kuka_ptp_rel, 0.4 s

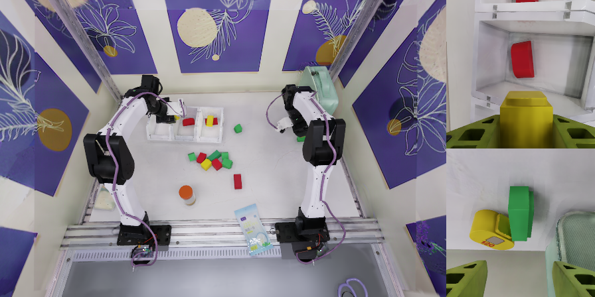R joints 2 127 109 -73 30 -88, 430 -378 90, -1 -50 -87, 100 1 -1, 45. L joints -6 113 100 -49 16 82, 481 212 152, 41 -30 -86, -91 -5 -42, 29. Camera -112 -8 853, 51 0 -86, -2 -100 -1

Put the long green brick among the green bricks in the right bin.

R: GRIP(44.2)
L: PTP_REL {A1 4.88, A2 2.38, A3 1.34, A4 2.20, A5 1.83, A6 4.41}
L: GRIP(18.6)
